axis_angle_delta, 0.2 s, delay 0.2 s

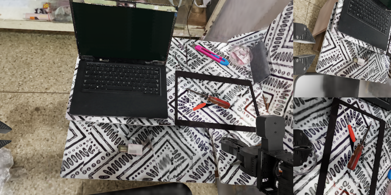R 250 -308 99, 50 0 -87, 0 -100 0, 4. L 301 311 193, 8 -57 -82, -99 -14 0, 25. Camera 156 29 685, 41 -15 -90, -12 -99 11

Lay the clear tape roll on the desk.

right position: 0.1 -0.2 -1.2; rotation: 0.96 -0.28 -0.03 0.1; gripper: 0.0
left position: 0.0 0.0 0.0; gripper: 2.6
